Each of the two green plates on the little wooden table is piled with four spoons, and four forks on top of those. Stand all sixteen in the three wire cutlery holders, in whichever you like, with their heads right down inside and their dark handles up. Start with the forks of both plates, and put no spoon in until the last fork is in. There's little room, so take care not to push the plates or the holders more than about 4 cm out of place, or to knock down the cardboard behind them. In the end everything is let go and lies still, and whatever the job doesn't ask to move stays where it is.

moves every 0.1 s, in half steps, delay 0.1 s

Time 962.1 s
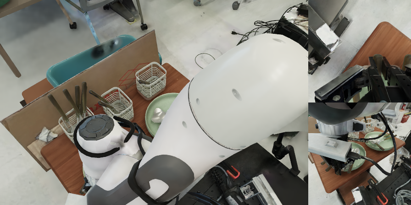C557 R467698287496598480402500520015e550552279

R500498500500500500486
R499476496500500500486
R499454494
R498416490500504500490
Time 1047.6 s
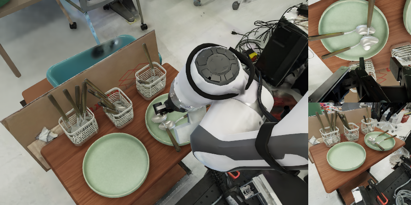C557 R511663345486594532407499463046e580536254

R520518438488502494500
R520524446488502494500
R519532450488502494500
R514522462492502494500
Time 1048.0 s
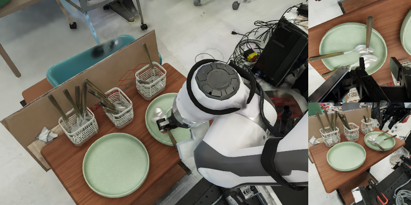C557 R514669335489596526406499465046e581536253

R507522478495500495500
R502522491
R500524500
R495522505500500500500
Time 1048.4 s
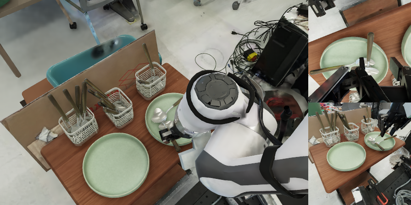C557 R516674330491597523406500465046e580536253

R494518508
R494514510
R493510512
R493506514
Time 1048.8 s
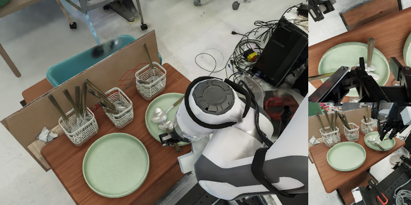C557 R516679329492597522406500466046e577536256

R495504514
R495504514
R495498515
R495494515
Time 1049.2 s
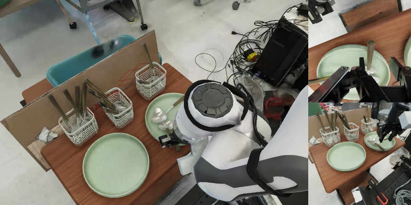C557 R516681329492597521406499466046e575537257

R495490515
R496488517
R496488517
R496488517
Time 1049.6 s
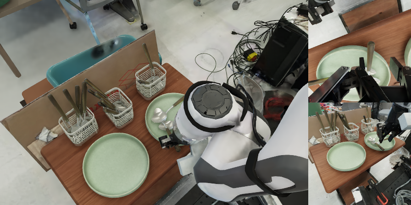C557 R516682329492597521406499466046e574537258

R495488515
R497490513
R498494509
R499496504
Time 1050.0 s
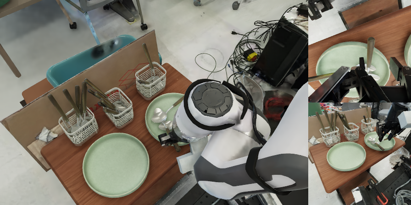C557 R516681331491597523406499465046e574537258

hold
hold
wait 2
R503528497500500498494
R503552497500502498494
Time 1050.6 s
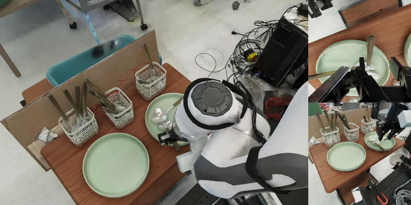C557 R515680331491597523406500465045e574537258

R502566500
R500570500
R499564504
R498554509
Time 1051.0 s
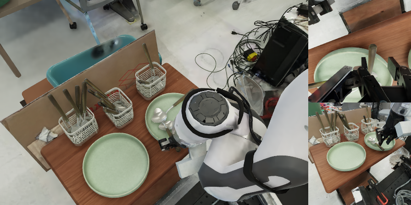C557 R516688330492597523406500466039e569539263

R499544513
R496536511
R496530509
R493526506
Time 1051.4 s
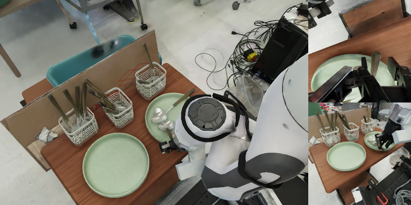C557 R517694330492597522406500466039e564542267

R493522506
R495520505
R497520507
R499516506
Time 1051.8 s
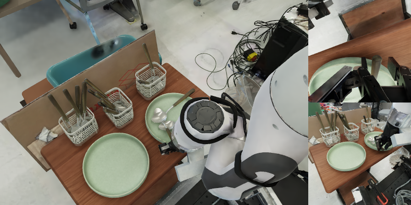C557 R516696330492597522406500466039e561543269

R497512505
R497508505
R495504505
R495502505
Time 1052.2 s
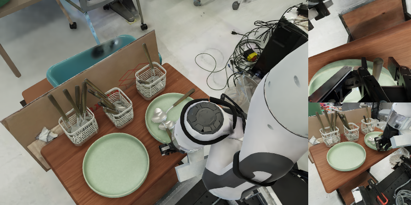C557 R517698330492597522406500466039e559544270

R497502505
R497504503
R498504500
hold
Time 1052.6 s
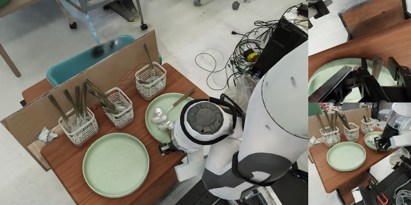C557 R516698331492597523406500466039e559544270

hold
hold
hold
hold
R500498500498500500461
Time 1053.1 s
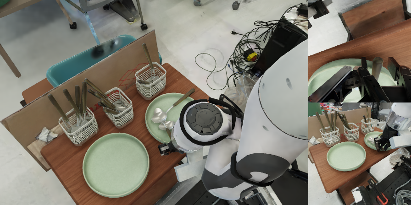C557 R516698331492597523406500466039e558545270

R500498500498500500461
R500498500498500500464
R502498501500500500474
R504496499500500500484
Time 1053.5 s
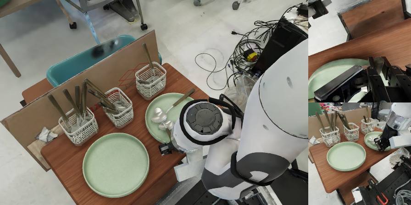C557 R516698331492597523406500466016e558545271

R502496500500500500485
R503474497500500500485
R505452495500500500485
R506416492500506498490
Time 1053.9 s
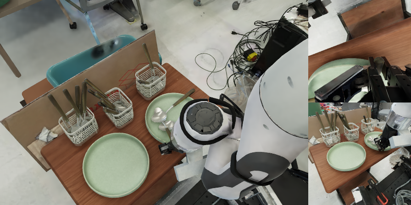C557 R516698331491597523406499467015e559544270

R511386487498510499490
R513378485491524498490
R514382480487534497490
R512396483481540496490
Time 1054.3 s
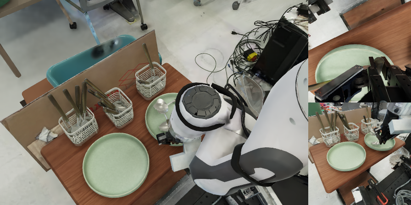C557 R515685333494598521403500476015e568539263

R508408492479542497490
R499418506477544497490
R491424516475546500490
R486432526475548500490
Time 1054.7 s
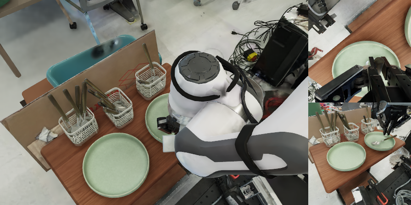C557 R516671333499599512400499498015e577536254

R483436531476550502490
R482440537476552502490
R483444543476552502490
R483450549474552504490
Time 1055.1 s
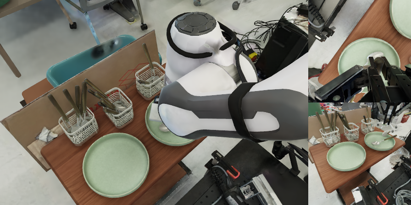C557 R514661336498600500402498522015e577536254

R480454554474552504490
R479458558475554506490
R477458559475554506490
R475460559475554508490
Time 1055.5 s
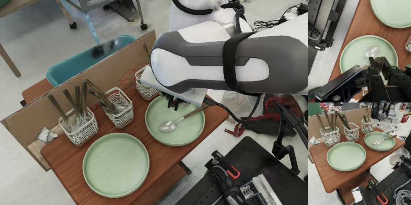C557 R511652343492599490411497546015e575537258

R475460561477552507490
R474462564478552509490
R474462564478552509490
R474464564478552511490
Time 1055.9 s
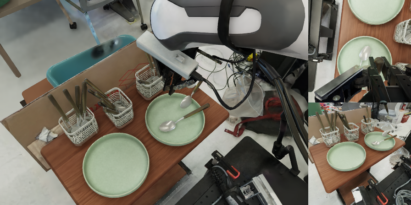C557 R508645351481597484426497567015e572538262

R472466566478552513490
R473468568481552515490
R473470568481554515490
R471474570481554517490
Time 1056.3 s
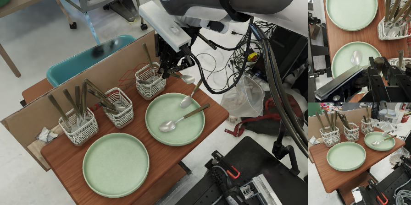C557 R504639360468593482445497583015e570540267

R471476570483552516490
R472480572484552518490
R470482575486552518490
R470488581490554519490
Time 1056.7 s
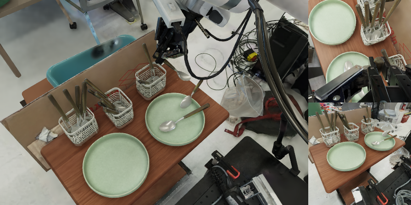C557 R500634369454587486467498595015e569542271

R468492583492554518490
R468498583492554520490
R470502583494554520490
R470506583496554519490
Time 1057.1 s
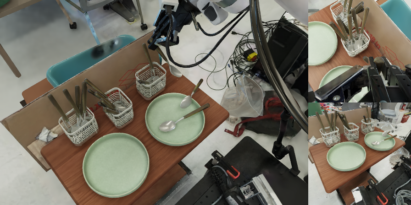C557 R495631380441581497492498600015e568543273

R470506583497554521490
R467508580499552521490
R470510573498548519490
R475512559497538515490
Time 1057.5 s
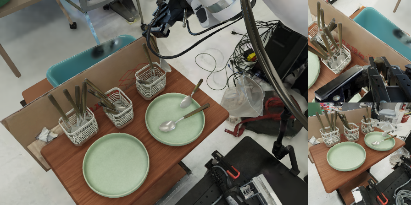C557 R491631392433573513517498598015e566545276

R479514550498528511490
R482514545498520509490
R483514543497514507490
R485514541499512504490
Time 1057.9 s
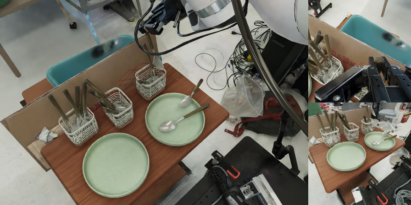C557 R489632398431569522529499596015e564546278

R489518533499508502490
R490520527499508502490
R491524523
R492524520
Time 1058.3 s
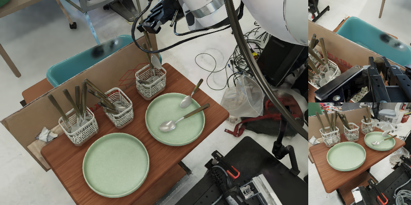C557 R488634400431568523532500595015e562548280

R493524516
R495518515
R495512514
R495508514
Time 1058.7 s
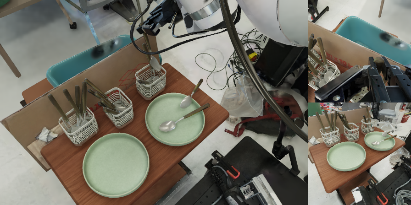C557 R487636401431568523533501594015e561549281

R497506513
R497506513
R496506511
R497506507
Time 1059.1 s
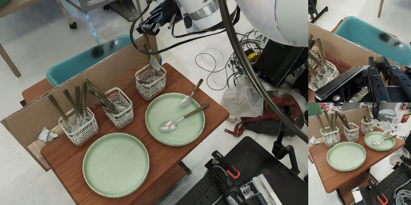C557 R487637402431568524534501594015e561549281

R497504505
hold
hold
hold
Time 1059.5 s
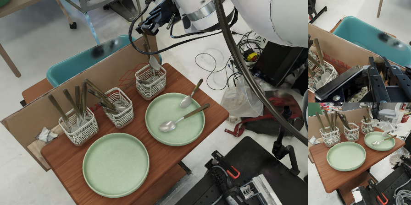C557 R487638403431568525534501594015e560550282

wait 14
R495516497501498504490
R491536498504498509490
R496564499504500507490
R504584501
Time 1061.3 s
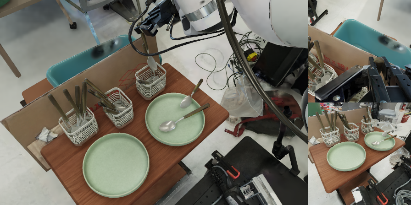C557 R485639403428565525533501594015e560551283

R509586502
R507574503
R505560503
R505546503
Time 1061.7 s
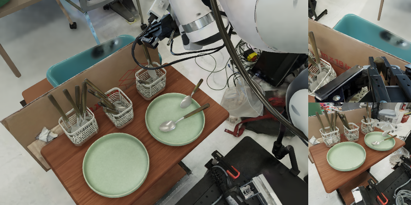C557 R486650403428564525534501594015e559553286

R505534503
R503528503
R503526503
R503528503
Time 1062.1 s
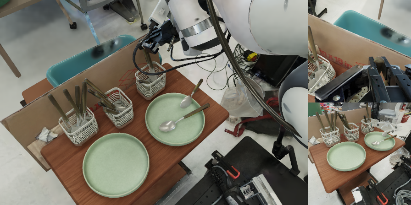C557 R486654402428564525534501594015e558555288

R503526503
R504526501
R506524499
R508524498
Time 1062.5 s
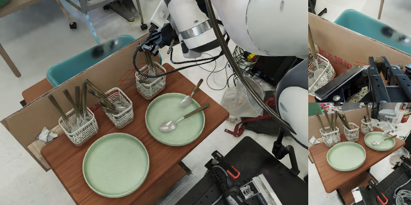C557 R486656402428564526534501594015e558556289

R508524498
R508524498
R508524498
R507524496
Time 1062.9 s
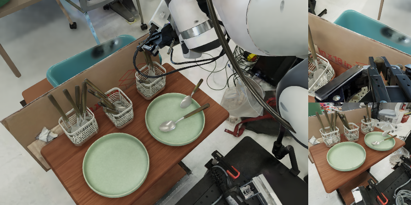C557 R486656402427563526534501594015e558556289

R508524498
R508524498
R510522498
R510522498
R510522498500500498515
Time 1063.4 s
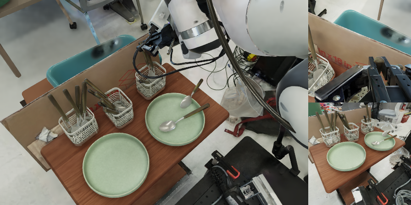C557 R486656402427563526534500594015e558556289

R510522498498500499515
R504510499498500499515
R497488503500500500507
R500446500
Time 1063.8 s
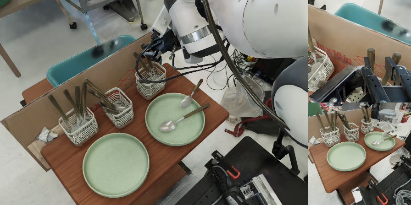C557 R488662402429565525534501594030e557557290

R510414498
R527384492499484494500
R544364488493472489500
R565378487491462488515
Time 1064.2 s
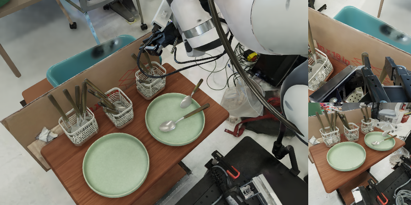C557 R489654402429566524530498596030e559554288

R582400491491460486515
R574436493489468488512
R577466496491468486500
R578482500490464484500
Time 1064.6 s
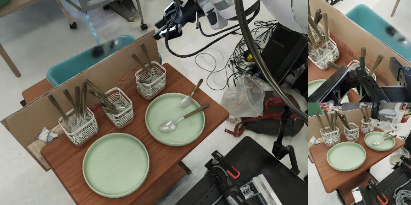C557 R501640402430571510511497599045e565551287

R566490503492466485500
R573506512496464482500
R579522514498460482500
R569526513498464482500
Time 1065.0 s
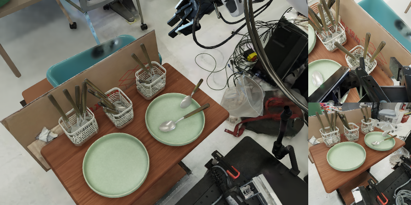C557 R511639402434575497494498600045e568553290

R569536515498462482500
R571544514500458482500
R562540512498462484500
R562548512500462482500
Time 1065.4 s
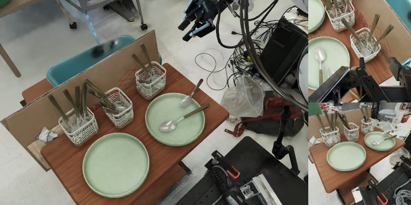C557 R521645403440579487476498597045e569559297

R565556514502460481500
R556548510502464481500
R558554509502462481500
R560558509502458481500
